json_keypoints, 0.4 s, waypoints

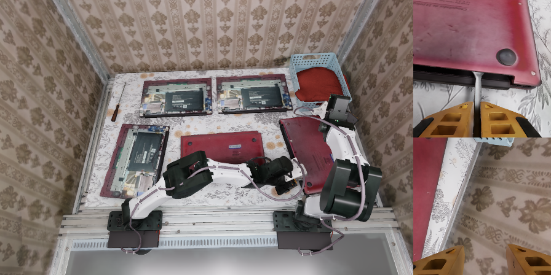R 325 -481 159, 43 -65 -63, 37 -51 78, 32. L 149 -294 26, 12 -75 -65, -96 -25 10, 5. Camera -181 -14 976, 49 5 -87, 1 -100 -5
{"right": {"points": [273.0, -403.3, 234.7, 315.2, -467.5, 138.9, 334.3, -494.1, 179.3]}, "left": {"points": [133.8, -203.8, 104.4, 136.4, -296.9, 27.7, 160.9, -290.6, 25.1]}}

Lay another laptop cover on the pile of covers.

{"right": {"points": [273.2, -403.5, 235.4, 315.5, -467.7, 139.7, 334.4, -494.3, 179.9]}, "left": {"points": [132.6, -201.2, 98.5, 135.3, -291.6, 19.1, 154.6, -286.8, 16.7]}}
